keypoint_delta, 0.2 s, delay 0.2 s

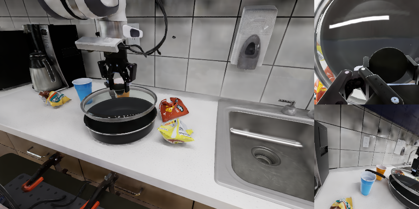R -134 210 521, 0 100 0, -94 0 35, 59. Camera 370, 1 46 89, 100 -1 0

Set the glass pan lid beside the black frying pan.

R439466464463500515538500487
